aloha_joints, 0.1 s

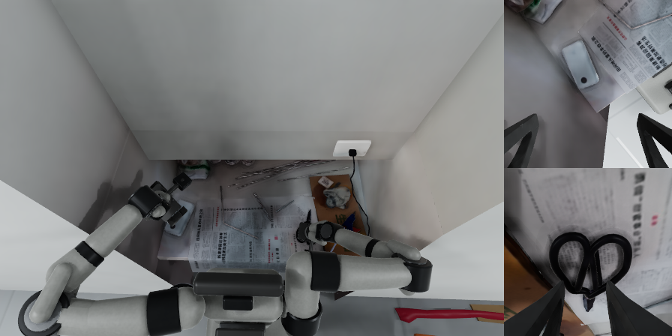R joints -55 80 -91 -123 -73 -14 -40, 285 -243 52, 25 -4 -97, 15 99 0, 37. L joints -103 93 -81 -138 74 71 -13, 277 253 344, 31 0 -95, -63 -75 -21, 89. Camera -90 -43 1241, 50 3 -87, 3 -100 -2
[-1.796, 1.629, -1.420, -2.402, 1.296, 1.232, -0.229, 0.99, -0.965, 1.398, -1.594, -2.151, -1.281, -0.248, -0.703, 0.42]

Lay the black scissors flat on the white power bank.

[-1.796, 1.629, -1.420, -2.402, 1.296, 1.232, -0.229, 0.99, -0.953, 1.374, -1.584, -2.134, -1.275, -0.247, -0.711, 0.42]
